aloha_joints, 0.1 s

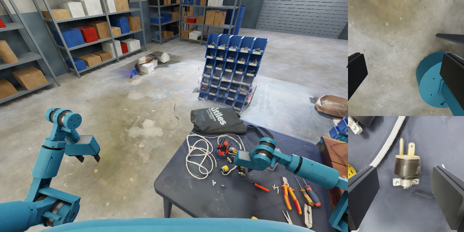R joints 138 -62 20 89 43 -83 -109, 496 -382 60, 20 -5 -98, -26 -97 -1, 50. L joints -116 -88 106 -107 -12 129 -21, 478 415 181, 5 -2 -100, 0 -100 2, 72. Torso joints 197. Base. Camera 59 2 823, 75 0 -66, 0 -100 0
[-2.029, -1.533, 1.846, -1.874, -0.208, 2.245, -0.372, 1.00, 2.415, -1.080, 0.351, 1.555, 0.746, -1.449, -1.898, 0.70, 0.197, 0.000, 0.000, 0.000]

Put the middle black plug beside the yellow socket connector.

[-2.029, -1.533, 1.846, -1.874, -0.208, 2.245, -0.372, 1.00, 2.413, -1.084, 0.350, 1.537, 0.741, -1.438, -1.892, 0.69, 0.197, 0.000, 0.000, 0.000]
